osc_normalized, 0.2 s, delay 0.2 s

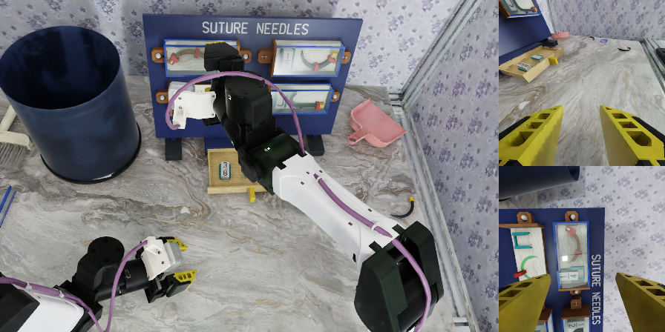R 525 -6 297, 92 34 -19, 20 -1 98, 85. L 241 35 55, 35 -87 -35, -93 -38 0, 46. Camera -1 2 841, 51 -11 -85, -4 -99 11

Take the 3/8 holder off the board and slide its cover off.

[0.003, 0.006, -0.001, 0.000, 0.003, -0.003, -0.84, 0.000, 0.000, 0.000, 0.000, 0.000, 0.000, 0.00]
